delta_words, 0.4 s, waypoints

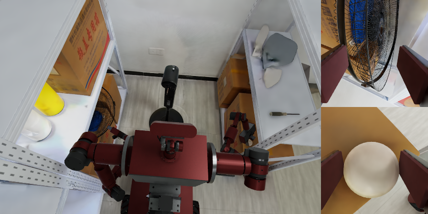R 755 1443 436, 42 81 -41, -70 0 -72, 56. L -355 1336 500, -78 33 54, -38 -92 1, 52. Camera 2082, 2 89 46, 100 -2 0

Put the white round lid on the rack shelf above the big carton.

R left 66 up 90 away 98 tipaway 1 ccw 11 close 40 L left 2 down 1 away 1 tipaway 0 open 1
